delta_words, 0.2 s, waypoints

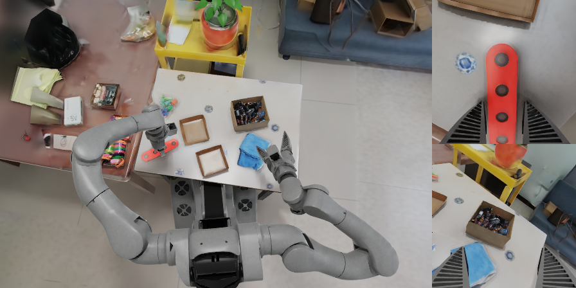R 223 1082 366, -7 61 79, 85 -38 36, 119. L -299 1304 400, -12 99 -7, 46 -1 -89, 62. Camera 1329, -1 95 31, 100 1 0

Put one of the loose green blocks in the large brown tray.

R open 1 L right 1 up 17 away 2 tipaway 0 open 2
